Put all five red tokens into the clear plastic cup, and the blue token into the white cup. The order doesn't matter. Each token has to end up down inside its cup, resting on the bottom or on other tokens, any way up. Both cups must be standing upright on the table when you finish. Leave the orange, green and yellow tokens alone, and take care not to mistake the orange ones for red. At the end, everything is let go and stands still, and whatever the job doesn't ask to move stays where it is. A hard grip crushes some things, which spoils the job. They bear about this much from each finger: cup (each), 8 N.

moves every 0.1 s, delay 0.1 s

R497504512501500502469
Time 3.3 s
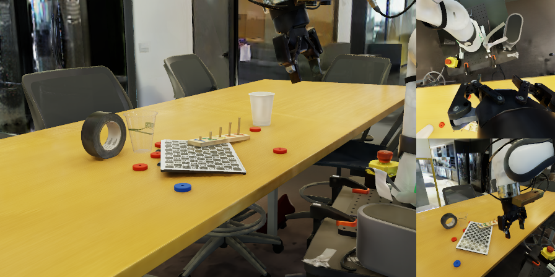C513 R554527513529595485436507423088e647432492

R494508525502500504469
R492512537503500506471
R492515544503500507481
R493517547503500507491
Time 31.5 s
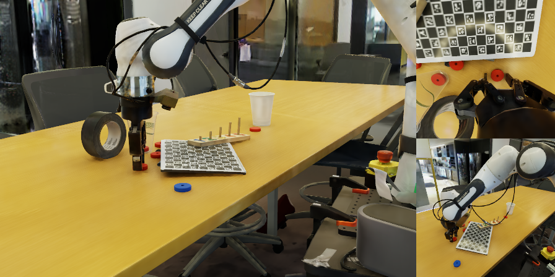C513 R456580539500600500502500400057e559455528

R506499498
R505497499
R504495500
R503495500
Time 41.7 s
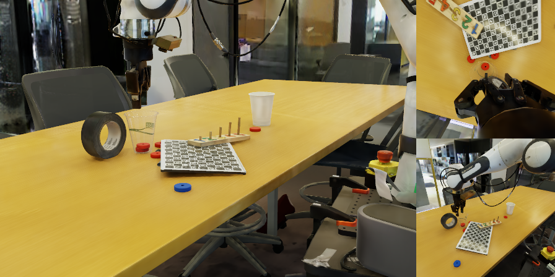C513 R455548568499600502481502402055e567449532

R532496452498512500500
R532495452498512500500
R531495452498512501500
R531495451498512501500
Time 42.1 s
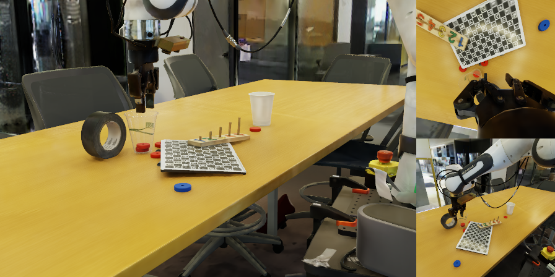C513 R460548555500600503470503405057e571443527

R531496450497512501500
R531496450497512501500
R530497450497512501500
R529497450497512500500
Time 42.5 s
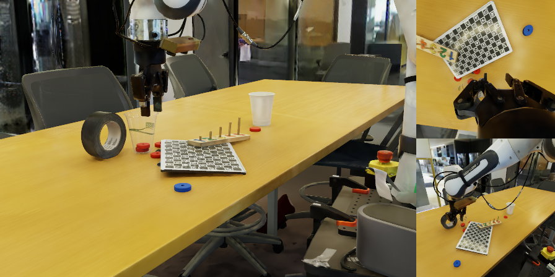C513 R465548542500600503459503409057e576439521

R529499450497512500500
R528500450497512501500
R528502450498512501500
R528504451498512501500
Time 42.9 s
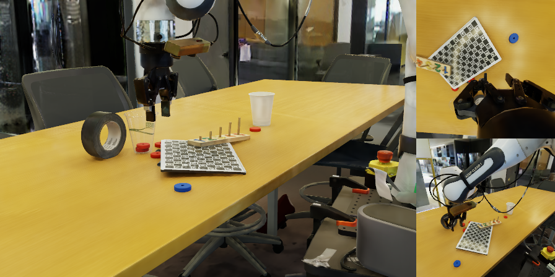C513 R470549529500600503449502414057e580435517

R528506452498512500500
R528508454498511500500
R527511456498511500500
R526514457498512500500
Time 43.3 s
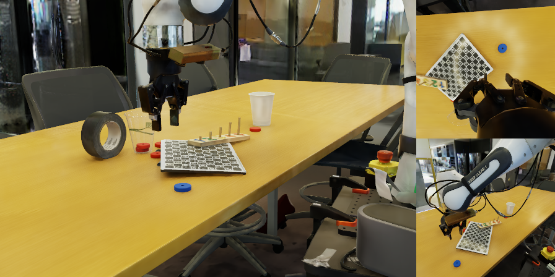C513 R475552515500600502439502421057e583434513

R524519460498512500500
R523523463498512500500
R520529469499511500500
R518535474499511500500
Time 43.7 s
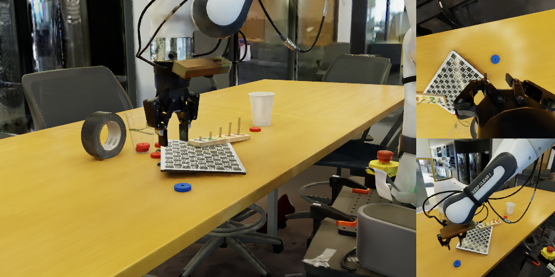C513 R480558504500600501430501428057e584433511

R513538483500508500500
R508538489500505500500
R505533494
R503522497
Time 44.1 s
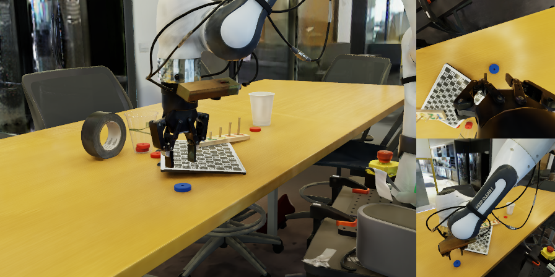C513 R484569499500600501425501434057e581435510

R502518499
R502514500
R502513500
R502513499
